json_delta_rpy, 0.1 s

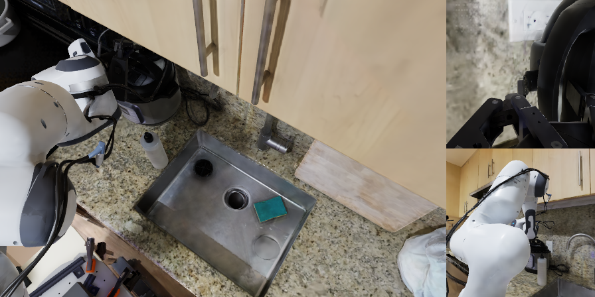R 678 434 429, 90 14 -41, -41 -4 -91, 50. Camera 328 -242 1135, 34 29 -89, 65 -76 0

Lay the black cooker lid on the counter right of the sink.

{"arm": {"grip": 0.52}}
